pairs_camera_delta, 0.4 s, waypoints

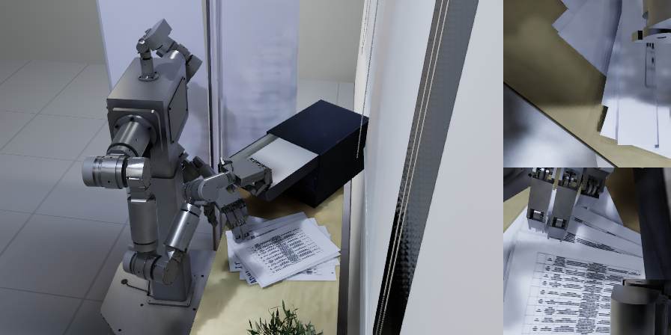R -22 72 1880, -10 67 74, -98 7 -20, 79, tips -59 -50 146, -83 -140 146, -60 -161 143, -6 -90 64. L -91 224 2046, -11 84 54, 83 38 -41, 94, tips -60 63 142, -80 167 130, -59 194 128, -11 105 32. Camera 1374, 0 -83 -56

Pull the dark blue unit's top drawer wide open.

R: position x=-6 y=-2 z=-10 rotation rx=-0.1 ry=+0.0 rz=+0.4 grip=+4 thumb thumb_x=+0 thumb_y=+1 thumb_z=+1 index index_x=-1 index_y=-2 index_z=+0 middle middle_x=-1 middle_y=-2 middle_z=+0 ring ring_x=+0 ring_y=+0 ring_z=+0 | L: position x=+0 y=+0 z=+0 grip=+2 thumb thumb_x=+0 thumb_y=+0 thumb_z=+0 ring ring_x=+0 ring_y=+0 ring_z=+0
